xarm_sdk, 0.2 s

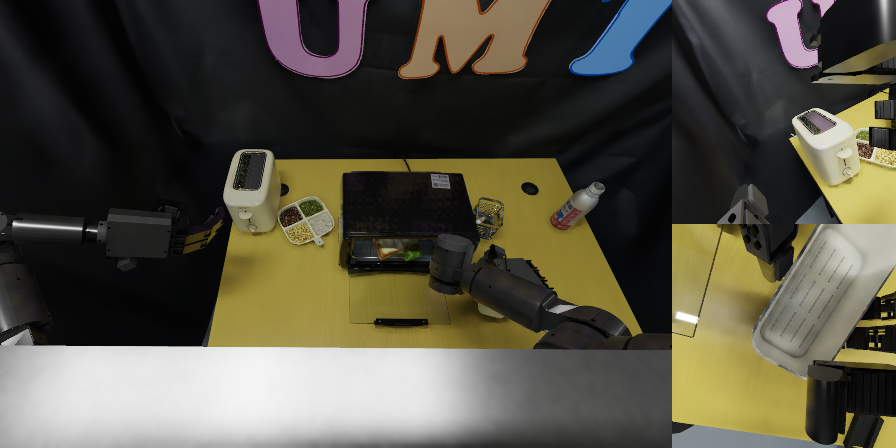R 373 -425 97, 5 16 -99, 30 94 17, 68, tips -58 -54 144, -84 -141 146, -50 -143 139, -6 -90 64. L 462 381 308, 84 33 -44, 33 -94 -6, 128, tips -62 48 147, -95 191 126, -74 219 119, -11 105 32. Base. Camera 61 0 910, 53 1 -85, 1 -100 0
right.set_servo_cartesian([373.1, -424.6, 96.9, 170.3, -0.2, 162.1])
right.set_gripper_position(468)
right.move_thumb(-57.7, -53.6, 144.0)
right.move_index(-83.7, -141.1, 145.9)
right.move_middle(-50.1, -143.0, 139.0)
right.move_ring(-5.6, -89.8, 63.8)
left.set_servo_cartesian([462.3, 381.0, 308.4, -171.8, -63.6, 12.1])
left.set_gripper_position(843)
left.move_thumb(-61.6, 48.0, 146.5)
left.move_index(-94.6, 191.4, 126.1)
left.move_middle(-73.6, 218.7, 119.2)
left.move_ring(-11.2, 105.0, 32.1)
base.move(0.0, 0.0, 0.0)

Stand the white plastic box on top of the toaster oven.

right.set_servo_cartesian([391.3, -445.7, 116.9, 172.3, 0.6, 162.7])
right.set_gripper_position(136)
right.move_thumb(-57.2, -53.4, 144.0)
right.move_index(-83.6, -140.9, 145.9)
right.move_middle(-49.9, -142.7, 139.0)
left.set_servo_cartesian([462.3, 381.0, 308.4, -171.7, -63.7, 12.0])
left.move_thumb(-61.5, 48.0, 146.5)
left.move_index(-94.7, 191.7, 126.1)
left.move_ring(-11.2, 105.0, 32.3)
base.move(-0.3, -0.1, 0.0)
